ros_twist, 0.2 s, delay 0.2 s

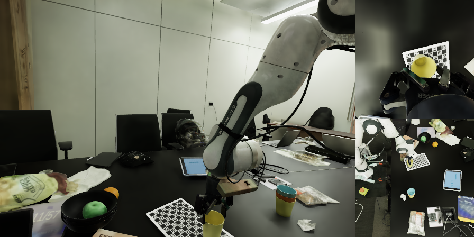R 487 142 77, 0 0 -100, 0 100 0, 88. Camera 41 524 511, 89 -43 -13, -43 -90 6

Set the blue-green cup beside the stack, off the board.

twist: {linear: {x: -0.001, y: -0.075, z: 0.158}, angular: {x: 0.00, y: 0.00, z: 0.00}}
gripper: {position: 0.088}
